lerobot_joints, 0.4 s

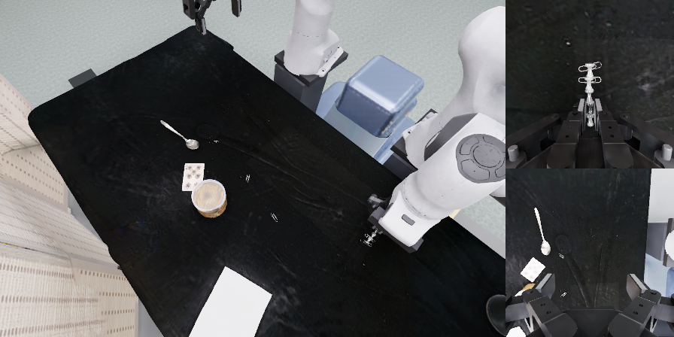R joints 0 -41 -1 -153 0 113 46, 330 -258 318, 0 0 -100, -100 3 0, 85. L joints 0 -5 6 -172 3 168 -45, 308 280 62, 1 0 -100, 6 -100 0, 10. Camera 651 206 704, -30 -34 -89, -74 67 0
{"right_j1.pos": -0.5, "right_j2.pos": -41.2, "right_j3.pos": -0.9, "right_j4.pos": -153.4, "right_j5.pos": -0.5, "right_j6.pos": 112.6, "right_j7.pos": 45.7, "right_grip.pos": 100, "left_j1.pos": 0.4, "left_j2.pos": -4.9, "left_j3.pos": 6.1, "left_j4.pos": -172.2, "left_j5.pos": 2.7, "left_j6.pos": 167.5, "left_j7.pos": -45.2, "left_grip.pos": 12}

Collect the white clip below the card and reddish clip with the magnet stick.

{"right_j1.pos": -0.5, "right_j2.pos": -41.2, "right_j3.pos": -0.9, "right_j4.pos": -153.4, "right_j5.pos": -0.5, "right_j6.pos": 112.6, "right_j7.pos": 45.7, "right_grip.pos": 100, "left_j1.pos": -0.4, "left_j2.pos": -0.6, "left_j3.pos": 6.1, "left_j4.pos": -171.7, "left_j5.pos": 0.6, "left_j6.pos": 171.2, "left_j7.pos": -43.9, "left_grip.pos": 0}
